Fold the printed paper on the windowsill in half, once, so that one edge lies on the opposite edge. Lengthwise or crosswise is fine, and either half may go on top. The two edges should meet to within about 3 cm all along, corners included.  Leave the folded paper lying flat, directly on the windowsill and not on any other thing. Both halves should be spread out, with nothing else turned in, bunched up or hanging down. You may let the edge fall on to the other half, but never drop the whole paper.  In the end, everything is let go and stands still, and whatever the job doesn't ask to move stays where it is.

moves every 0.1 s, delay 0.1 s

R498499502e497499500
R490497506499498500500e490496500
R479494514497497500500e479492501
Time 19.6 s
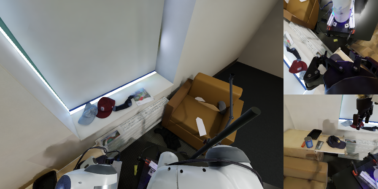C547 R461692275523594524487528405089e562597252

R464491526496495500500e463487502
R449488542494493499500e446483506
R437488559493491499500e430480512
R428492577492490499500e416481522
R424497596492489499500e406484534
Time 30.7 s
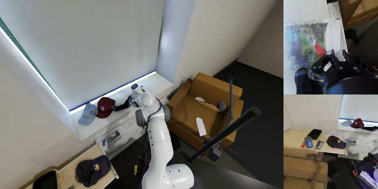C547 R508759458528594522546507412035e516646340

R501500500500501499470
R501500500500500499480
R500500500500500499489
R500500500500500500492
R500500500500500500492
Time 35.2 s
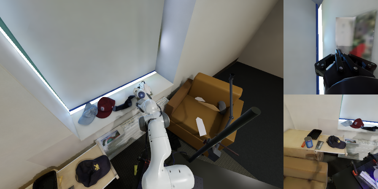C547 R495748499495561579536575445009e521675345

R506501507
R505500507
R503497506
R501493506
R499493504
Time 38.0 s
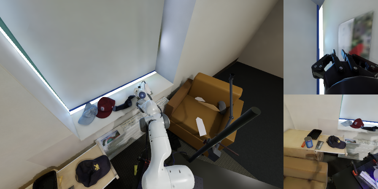C547 R496748501494559580536576446032e522679345

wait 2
R496486494495503503509
R491472488491506505509
R487459482486509507507
R483450476483511508500
R482449471482511509500
R482451468481511509500
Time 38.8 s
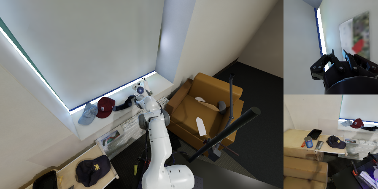C547 R493737499497566575525573436041e520665345

R483455466481510509500
R484457467482510509500
R490471475487507507500
R495485484492504504500
R500497491496501502500
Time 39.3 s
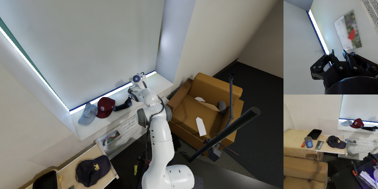C547 R487720490499579561508561421041e518646340

R502505496
R501505498
R501502500
R501499501
R500497502
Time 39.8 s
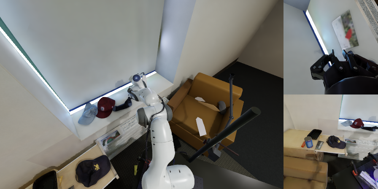C547 R487720488498581558507558419041e518643340

R500498502
R500498502
R500498502
R500498502
R500498502
R500498502
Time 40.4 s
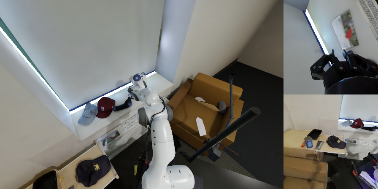C547 R487720488497581558506558419041e519643340

R500499502
hold
hold
hold
hold
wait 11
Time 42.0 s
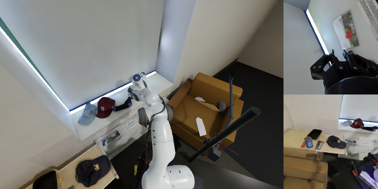C547 R487720488497581559507559419041e519643340

hold
hold
hold
hold
hold
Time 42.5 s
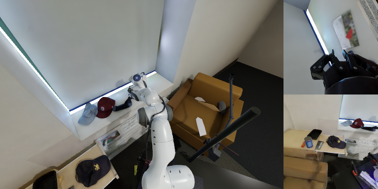C547 R487720488497581559507559419041e519644340

done
